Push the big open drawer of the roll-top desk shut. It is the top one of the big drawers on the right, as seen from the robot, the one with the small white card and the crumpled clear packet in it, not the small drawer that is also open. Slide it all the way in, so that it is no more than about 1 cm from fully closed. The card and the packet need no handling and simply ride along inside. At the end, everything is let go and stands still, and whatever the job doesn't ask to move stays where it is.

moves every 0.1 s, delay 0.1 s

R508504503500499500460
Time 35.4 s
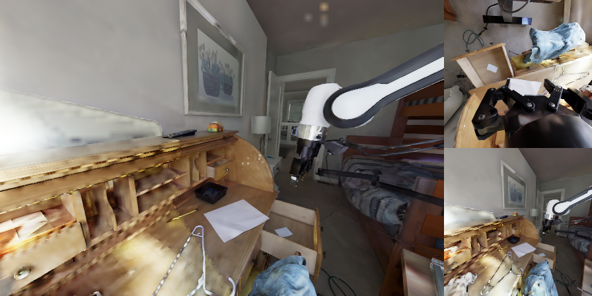C513 R568561370487599501427491433084e658458291

R516507506500498500460
R531515512499496501460
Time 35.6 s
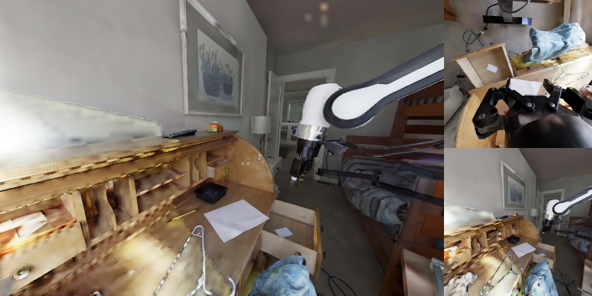C513 R569562370488599500426491433072e659458291

R544520518499495502460
R555527522499493503460
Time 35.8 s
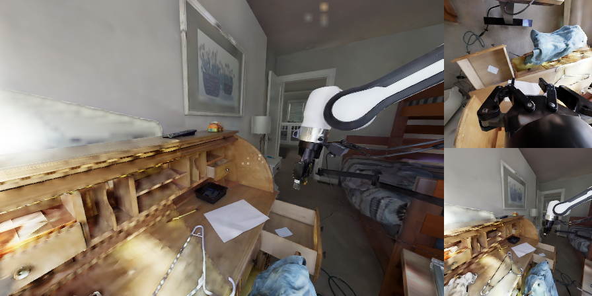C513 R572564371488599499427491432058e659458291

R561532523500492504460
R562537521500492504460
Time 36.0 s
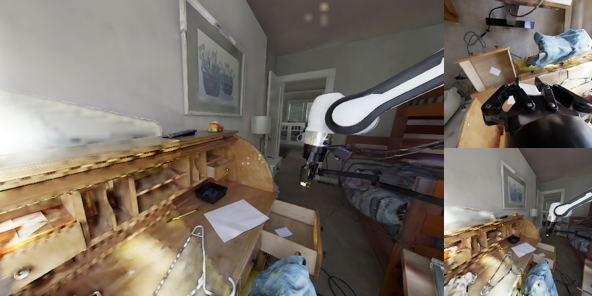C513 R583570376487599497430489430034e660458292

R562540518500492504467
R558543516500491504477
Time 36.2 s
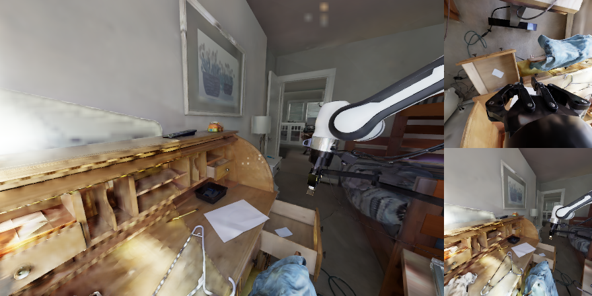C513 R592576379486599496432487428015e661458293

R555547516500491504486
R551552516499491504500
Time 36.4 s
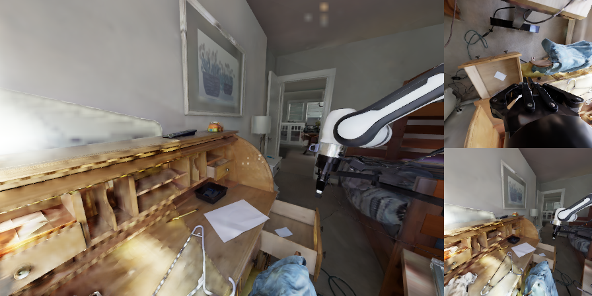C513 R599581380485599495435486426003e662458294

R549557516499491503500
R545562515499491503500
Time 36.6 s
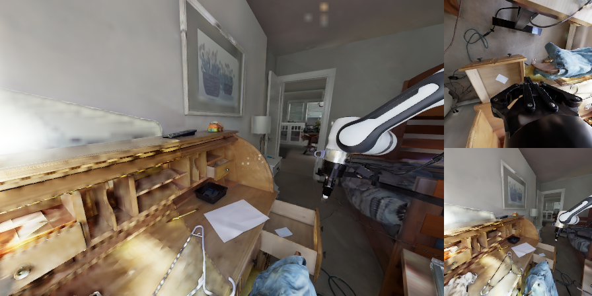C513 R609590382483598493439484423001e660458299

R543565515499492502500
R538569514499492502500
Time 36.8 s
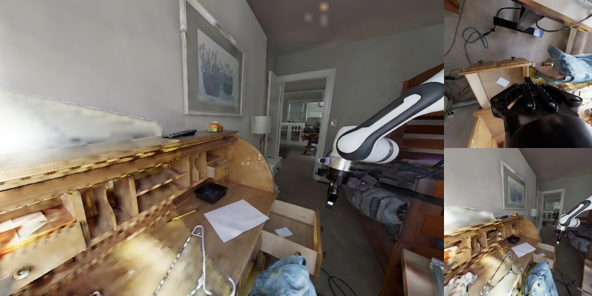C513 R615599384481598491442482421001e657458305

R534572513499492501500
R530575513500494500500
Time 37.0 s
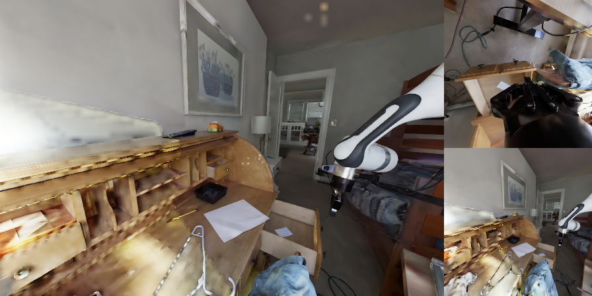C513 R619606384479597490444480420001e652459311

R527578515501495498500
R521576516502496497500
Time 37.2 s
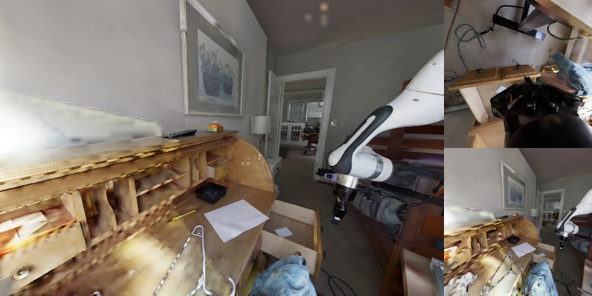C513 R625619384478597489446478419001e643462323

R516574516502496496500
R510567515501497497500
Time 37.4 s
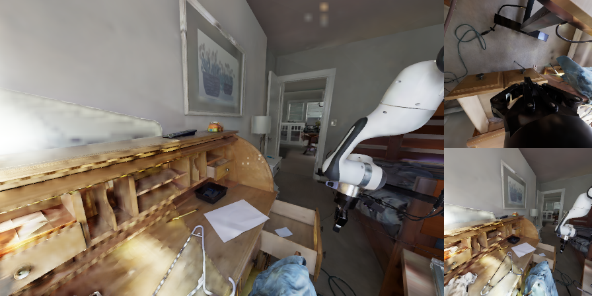C513 R627629384479597489446479418001e635468332

R506559515501498498500
R503547515
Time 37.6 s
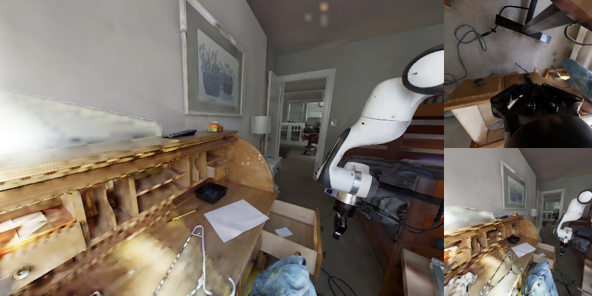C513 R628638384481597488447479418001e629473339

R500537515
R499526514
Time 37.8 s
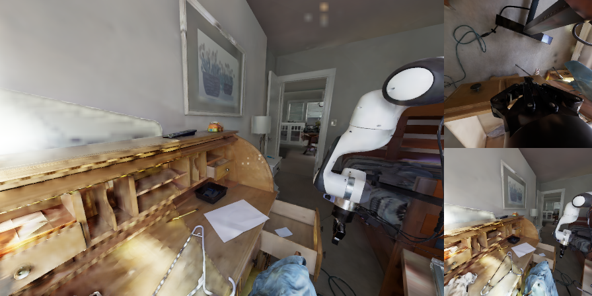C513 R628644385481597487447479418001e626478345

R498518514
R499510512
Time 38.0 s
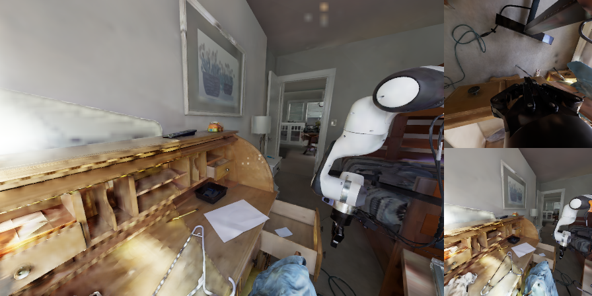C513 R628646385481597487447479418001e625480347

R500505511503499501500
R500502510
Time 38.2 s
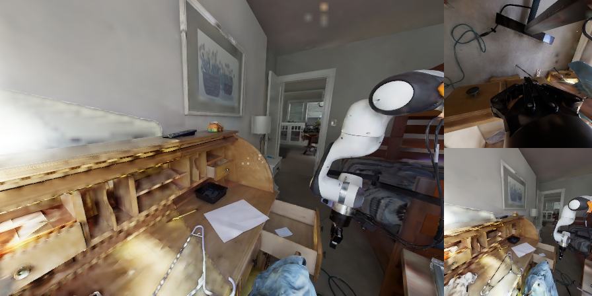C513 R627648386481597487447479418001e625482348

R501501509
R501501509
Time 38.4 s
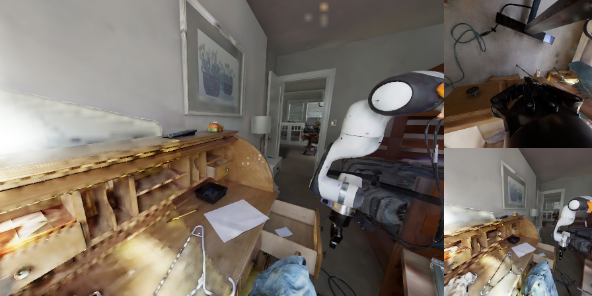C513 R627648386481597487447479418001e625482349

R501501508
R501501507
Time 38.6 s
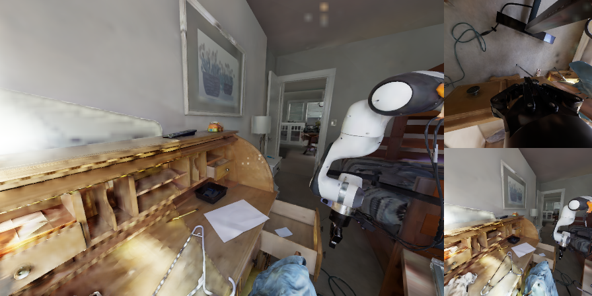C513 R627648387481597488448479417001e625482349

R501501504
R500501502
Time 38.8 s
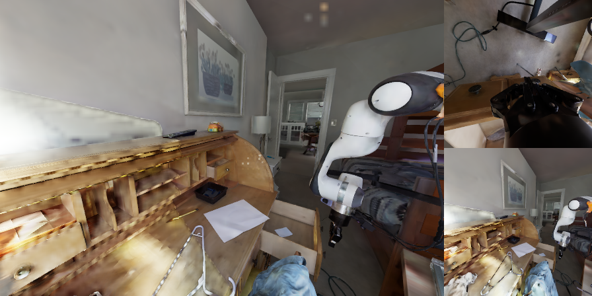C513 R628648388481597489448480417001e625482349

hold
hold
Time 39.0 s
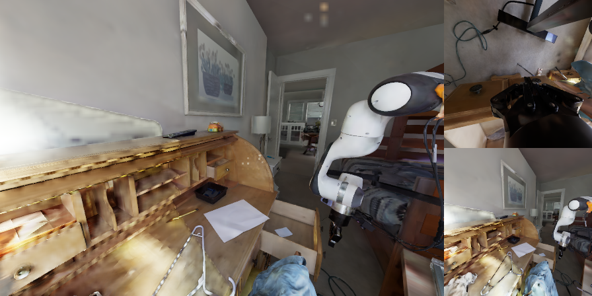C513 R628648388481598489448480417001e625483349

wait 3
R494499504
R488499508
R481499512501501501500
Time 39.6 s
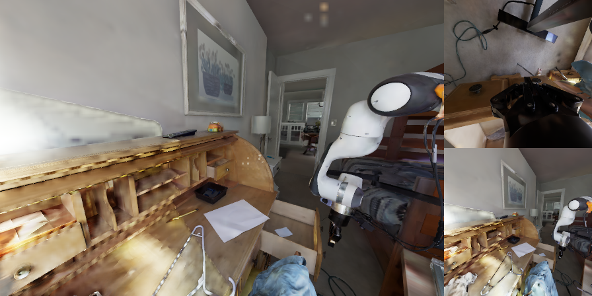C513 R627648389480598490448481417001e625483350

R476500513502502503500
R469501516503503505500
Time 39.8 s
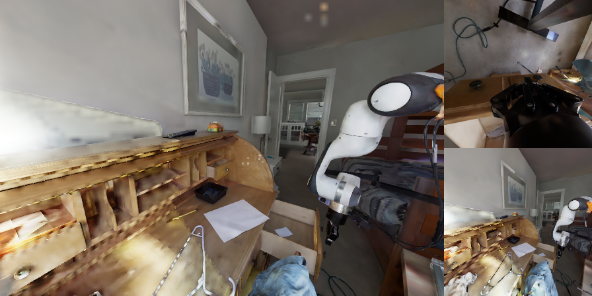C513 R625648391479597491449481416001e625483350

R465501519505503507500
R462502523506502509500
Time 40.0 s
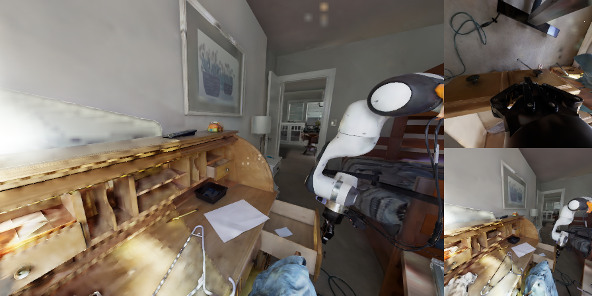C513 R620648393477597493447482417001e625483350

R455501529507502511500
R457500528507502511500
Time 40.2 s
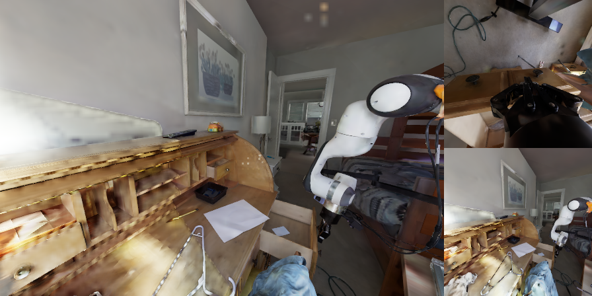C513 R615648396473596497447482417001e625484351

R454500530507501511500
R453499531508501512500
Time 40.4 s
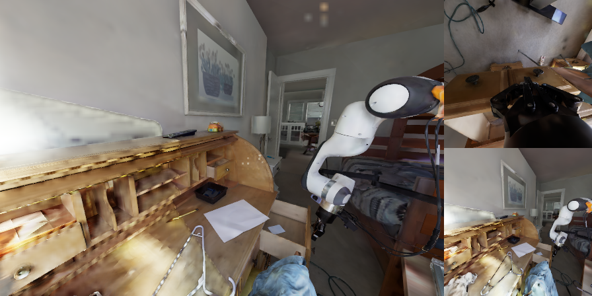C513 R610649399468595501447483417001e625485352

R456499529507501511500
R454499531508501512500
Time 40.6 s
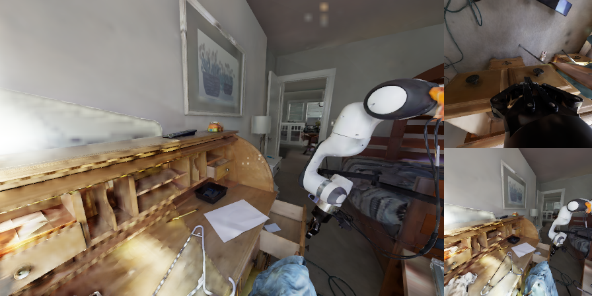C513 R606649402465594504447483417001e624486353

R452498532508501513500
R455498530507501512500
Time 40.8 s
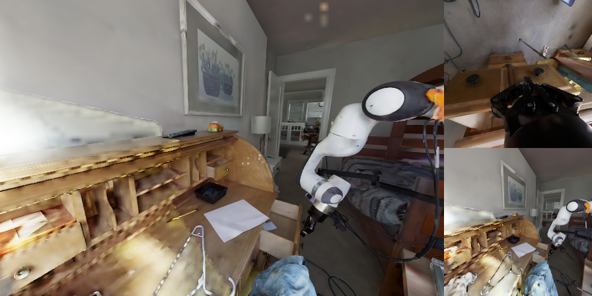C513 R599649406461592509447485417001e624488354

R452498532507501513500
R450497533508501514500
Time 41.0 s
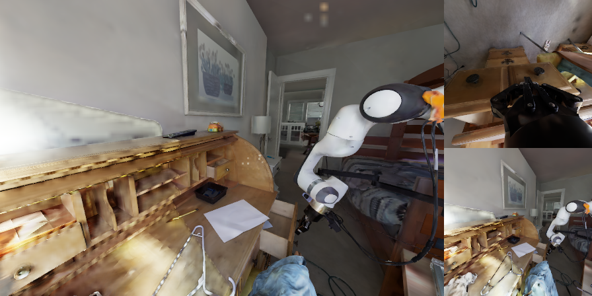C513 R594649409457589512446485417001e623490355

R454497531508501513500
R452496533508501514500
